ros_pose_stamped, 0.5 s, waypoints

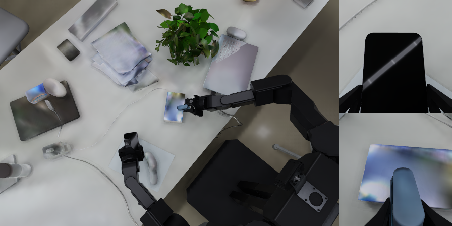R 520 -76 86, 58 47 -67, 64 -76 2, 28. L 591 260 93, 52 -41 -75, -63 -78 -1, 70. Camera 369 223 1244, 16 -19 -97, -75 -66 0
right_pose: {position: {x: 0.5196, y: -0.0764, z: 0.0857}, orientation: {x: -0.856, y: -0.316, z: -0.386, w: 0.133}}
right_gripper: {position: 0.0276}
left_pose: {position: {x: 0.5908, y: 0.2598, z: 0.0932}, orientation: {x: 0.881, y: -0.313, z: 0.336, w: 0.116}}
left_gripper: {position: 0.0705}

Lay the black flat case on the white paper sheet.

right_pose: {position: {x: 0.5678, y: -0.0636, z: 0.0805}, orientation: {x: -0.859, y: -0.309, z: -0.385, w: 0.136}}
right_gripper: {position: 0.0116}
left_pose: {position: {x: 0.5922, y: 0.3059, z: 0.0479}, orientation: {x: 0.884, y: -0.324, z: 0.316, w: 0.118}}
left_gripper: {position: 0.0549}
